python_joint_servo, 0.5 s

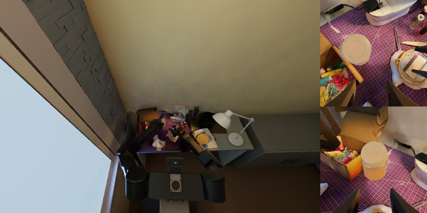R joints -30 21 45 -86 -35 4 22, 525 -11 112, 69 66 -31, 69 -72 1, 39. L joints 45 -26 -49 94 46 15 -67, 536 89 156, 53 -33 -78, -52 -85 0, 40. Camera -95 61 1216, 63 3 -78, 3 -100 -2
right.servo_j([-0.515, 0.361, 0.784, -1.505, -0.604, 0.078, 0.388])
right.gripper.move(0.039)
left.servo_j([0.780, -0.460, -0.861, 1.644, 0.801, 0.271, -1.177])
left.gripper.move(0.040)

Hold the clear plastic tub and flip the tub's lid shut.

right.gripper.move(0.040)
left.servo_j([0.783, -0.458, -0.854, 1.652, 0.804, 0.263, -1.165])
